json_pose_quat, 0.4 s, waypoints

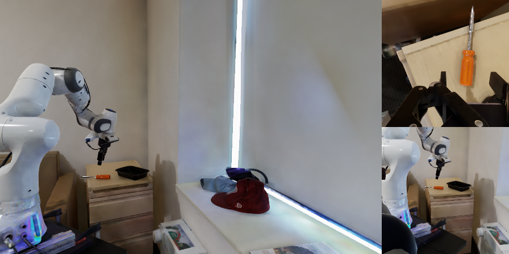R 634 347 121, 2 29 -96, 82 54 18, 67. Camera -380 -812 525, 88 45 -12, 46 -89 2
{"arm": {"position": [0.634, 0.347, 0.121], "rotation": [0.062, -0.462, -0.874, -0.135], "gripper": 0.067}}

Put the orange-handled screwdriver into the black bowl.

{"arm": {"position": [0.663, 0.357, 0.105], "rotation": [0.088, -0.496, -0.857, -0.111], "gripper": 0.065}}
